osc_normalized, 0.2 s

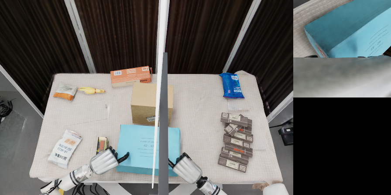R 267 -88 112, 45 47 -76, 23 76 60, 91, tips -23 70 139, -33 146 144, -31 76 88, -43 78 70, -59 76 60. L 278 157 113, 41 -50 -76, 16 -78 61, 84, tips 2 74 138, 15 143 150, 19 75 87, 34 77 76, 49 78 63. Camera -33 17 1200, 49 2 -87, 3 -100 -1

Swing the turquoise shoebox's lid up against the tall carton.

[-0.001, 0.025, 0.000, 0.000, 0.000, 0.000, -0.70, 0.000, 0.000, 0.000, 0.000, 0.000, 0.000, 0.000, 0.000, 0.000, 0.000, 0.000, 0.000, 0.000, 0.000, 0.000, -0.002, -0.034, 0.004, 0.000, 0.000, 0.000, -0.73, 0.000, 0.000, 0.000, 0.000, 0.000, 0.000, 0.000, 0.000, 0.000, 0.000, 0.000, 0.000, 0.000, 0.000, 0.000]
